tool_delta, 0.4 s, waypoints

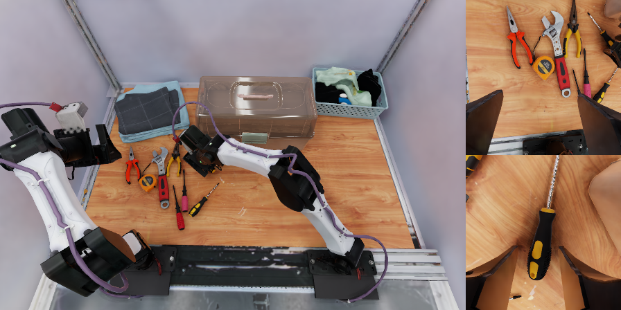R -110 834 443, -31 87 39, 61 -13 78, 48. L -373 610 358, 16 74 65, 98 -20 -1, 88. Camera 854, -1 86 50, 100 2 0

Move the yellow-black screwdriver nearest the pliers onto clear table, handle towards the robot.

R496501503499498500467 L500501500500499500500
